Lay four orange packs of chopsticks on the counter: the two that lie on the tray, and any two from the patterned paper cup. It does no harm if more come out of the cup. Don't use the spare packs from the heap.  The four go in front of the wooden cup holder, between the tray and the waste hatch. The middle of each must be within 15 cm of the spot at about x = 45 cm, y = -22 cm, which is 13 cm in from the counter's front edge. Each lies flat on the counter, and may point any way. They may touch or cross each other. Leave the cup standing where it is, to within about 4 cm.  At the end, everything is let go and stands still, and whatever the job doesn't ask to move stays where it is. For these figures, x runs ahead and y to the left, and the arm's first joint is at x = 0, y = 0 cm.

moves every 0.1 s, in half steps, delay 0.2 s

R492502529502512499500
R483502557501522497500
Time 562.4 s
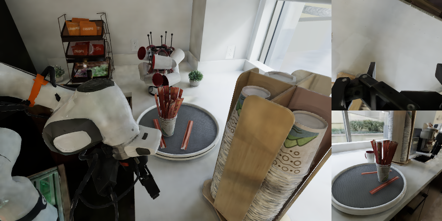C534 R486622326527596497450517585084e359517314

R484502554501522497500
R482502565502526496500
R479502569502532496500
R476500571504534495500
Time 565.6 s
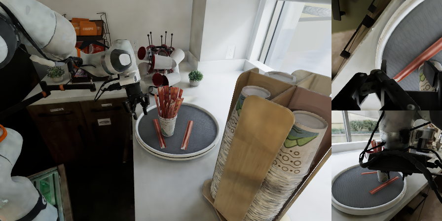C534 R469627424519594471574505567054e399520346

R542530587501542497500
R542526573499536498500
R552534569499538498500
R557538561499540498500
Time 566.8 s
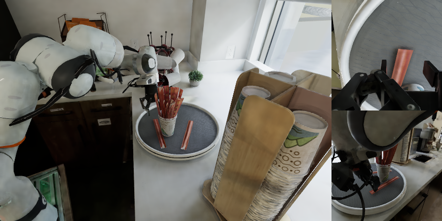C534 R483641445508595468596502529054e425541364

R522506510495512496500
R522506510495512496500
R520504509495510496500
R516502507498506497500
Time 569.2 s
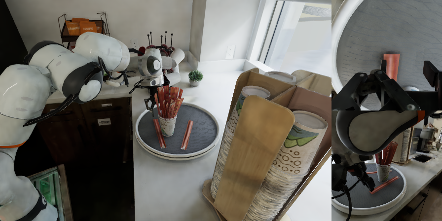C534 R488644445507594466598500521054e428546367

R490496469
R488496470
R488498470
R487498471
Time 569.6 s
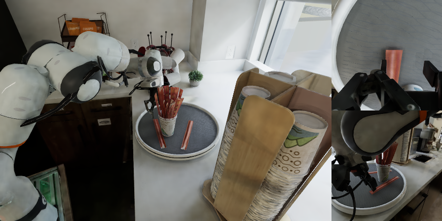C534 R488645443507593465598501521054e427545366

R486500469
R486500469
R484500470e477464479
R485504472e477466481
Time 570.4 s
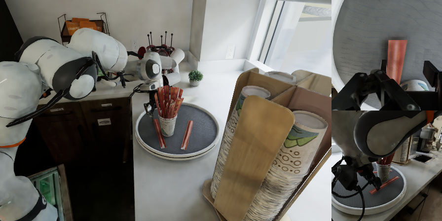C534 R488646437508593464598499521054e426541363

R480512491505498504500
R481514493505498504500
R482516494507498503500
R483518496507498503500
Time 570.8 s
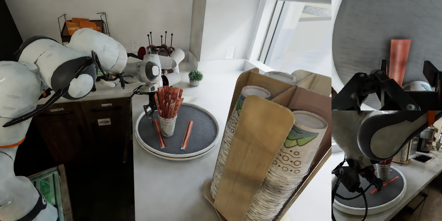C534 R488648436508593464598500521054e426541363

R486520497507498503500
R486522497505500504500
R486520497
R487526498
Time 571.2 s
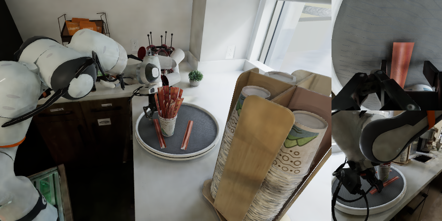C534 R487650436508593464598500522055e426541363

R487532498
R500500500500500500500
hold
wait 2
R497500499501500502460
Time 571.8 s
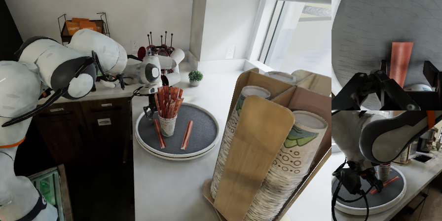C534 R488650436509593464598499522055e426541364

R496500500501500502460
R496502500501500502460
R495504496501500502460
R495506496501500502468
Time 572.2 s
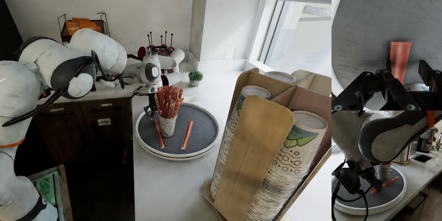C534 R488649436509593464598499522032e425541364

R495508496501500502477
R491494496501500502484
R487484494501500502484
R470452490501500502484
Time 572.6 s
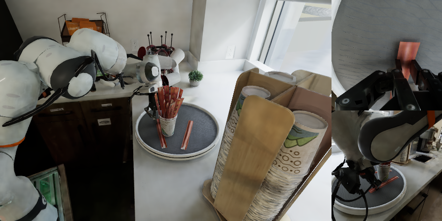C534 R488649436509593464598499522016e425541364

R452420487
R454422486
R460440485
R471466483
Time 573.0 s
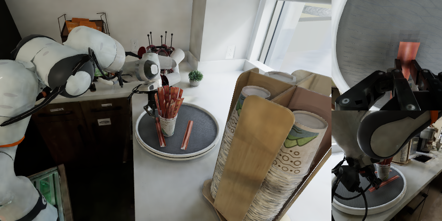C534 R485643437509593464598499521016e423539363

R478486483
R482496485
R485496488
R489492490
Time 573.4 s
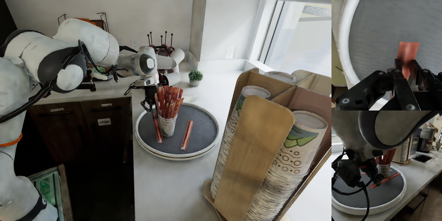C534 R483640436510593464598498521016e421536361

R493490493
R497492495
R499496498
hold
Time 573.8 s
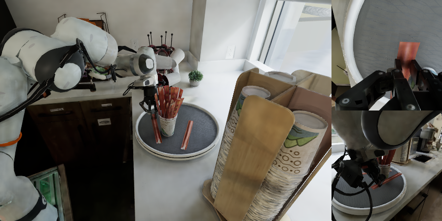C534 R482639435509593464598499521016e420535361

R502502503
R502504503
R502504503
R502504503
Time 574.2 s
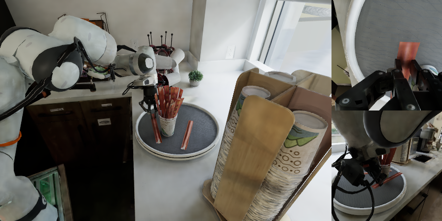C534 R482638434509593464598499522016e419534360

R501504506
R503502505
R503502505
R502502503
R502502503
R502502503
R501502502
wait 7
R481500481
R459502460501498502490
R459500457
R453496435
R448492419499496498490
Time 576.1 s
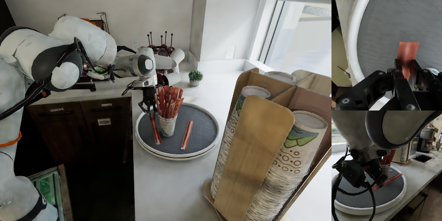C534 R479640433507593465598501522016e418533358

R442492402
R450490415
R457490407500496496490
R461492402500494496490
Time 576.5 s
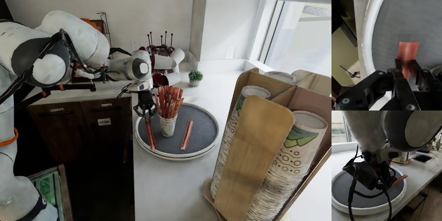C534 R473641424507594465597502523016e413528354

R462496389501494497490
R469494408
R476494404
R481494401
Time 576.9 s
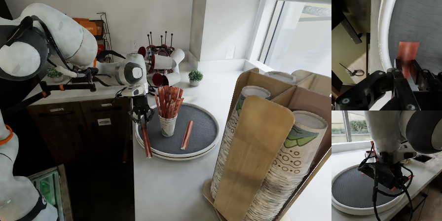C534 R469642413507594466597502525016e406522348

R484498390501496497490
R488496409
R493496405
R499496402500496496490
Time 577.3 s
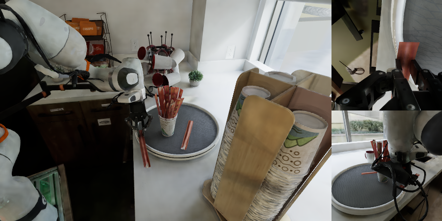C534 R468643401507594466597502526016e399519343

R503498395
R502496412
R508496413501496497490
R514496412
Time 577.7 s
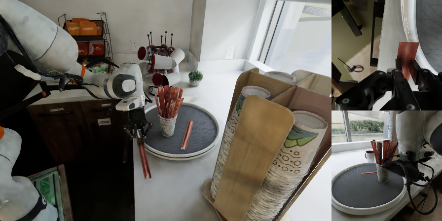C534 R470644389508594466596501527016e394517340

R519500401502494499490
R515498418
R522498418
R528498419
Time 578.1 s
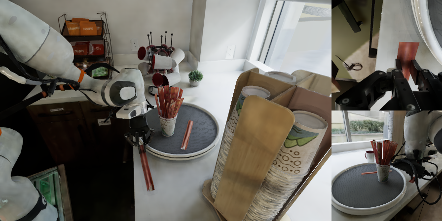C534 R473645378508594467596501528016e391516337

R538498413498494497490
R530498427498494497490
R540498428497494495490
R550498429497492495490
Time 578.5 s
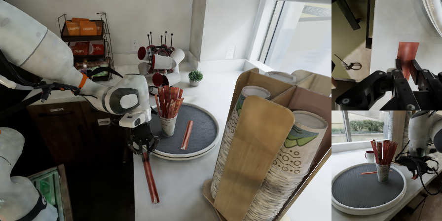C534 R478645368508595469596502528016e390515335

R562500425495492496490
R549502439496494498490
R561506451497494499490
R575508461497494499490
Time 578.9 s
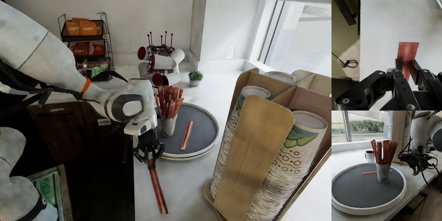C534 R485645359509595469596500529016e392516334

R585508466496492500490
R575510470496494500490
R566522481496494500490
R553528491494494499490
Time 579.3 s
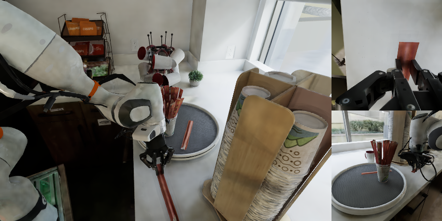C534 R494646354509595470595500530016e398517333

R546530498494494499490
R537526499494496499490
R533522496
R530518496
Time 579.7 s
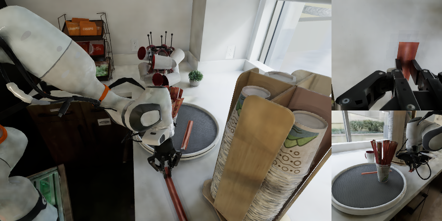C534 R500650354509595470595501532016e405519334

R529516494
R527514495
R525514494495500496490
R524512493495500496490
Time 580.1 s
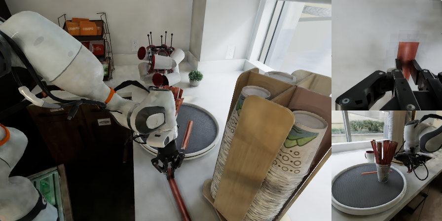C534 R502652355509595470594502533016e409520334

R522512494495500496490
R519510493497500495514
R515508493497500495514
R512506493495500496514
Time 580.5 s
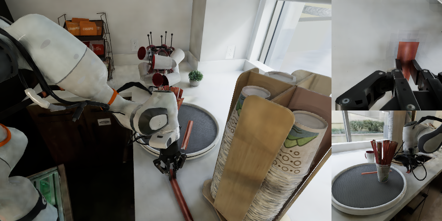C534 R504653355509595470594502533016e411521334

R511502491495500496507
R511500491495500496500
R511500491495502496500
R507500493
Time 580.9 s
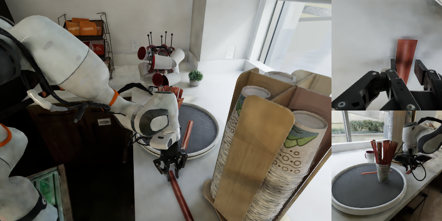C534 R505654355509595470594501533030e412522334

R504502495
hold
hold
hold
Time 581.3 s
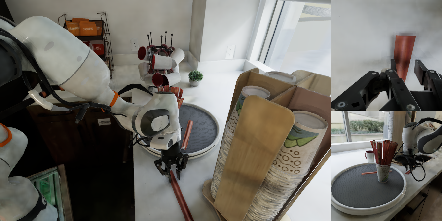C534 R506654354510594468595501532030e412522334

hold
hold
hold
hold
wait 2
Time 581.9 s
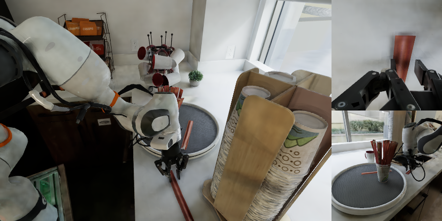C534 R506654354511594468595500532030e412522334

hold
R500476493500490500500
R500454488500480500500
R503446482500464500500
R501446478500452500500
R495460477501446502505
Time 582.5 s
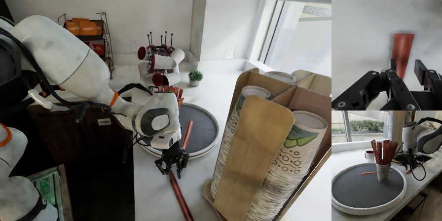C534 R507651354513594468592501539030e410521334

R491474477501442502505
R488484481503440501506
R491486485502440499500
R491488489500440500500
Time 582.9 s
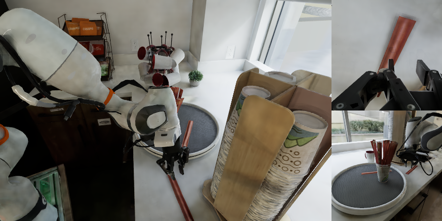C534 R509647353520594473579501561035e406519333

R490486492500440500500
R492486498500438500500
R492486502500440500500
R493488507502440499506
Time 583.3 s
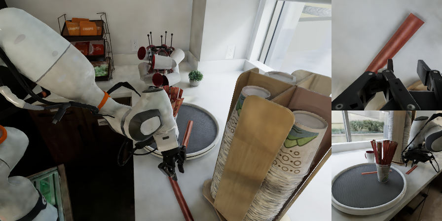C534 R510646353527594480558501581037e403518332

R493488511503442501506
R493488516503442501507
R494486518502442499500
R496486521502442499500
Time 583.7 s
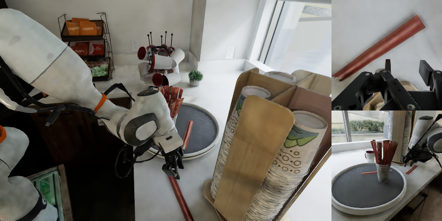C534 R511645356531594488532501595044e402518331

R496486524502442499500
R496486528502442499500
R498486534502442499500
R499488540502440499505
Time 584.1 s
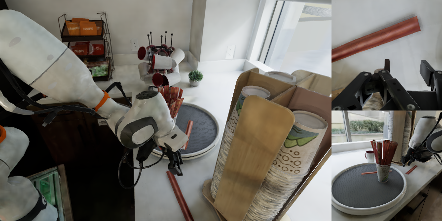C534 R513644360533594498505501600046e402518331

R501490544502440499505
R504490549501440497505
R511492552501442497500
R516494556502442496500
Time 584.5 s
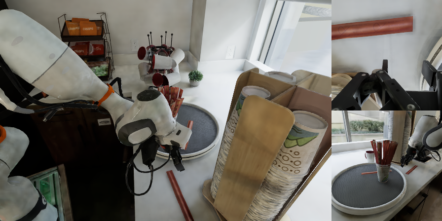C534 R513643366532595507476501597051e402518332

R517496558502442499500
R520500558503442501500
R520500558503442501500
R521502560503442501500
